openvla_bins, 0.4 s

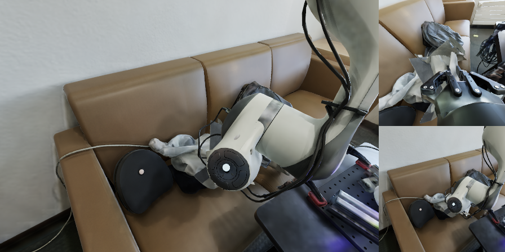R 203 75 588, 42 1 91, 78 51 -36, 24. Camera 754, 5 -75 -66

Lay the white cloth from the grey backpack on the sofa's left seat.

115 160 139 128 128 128 0
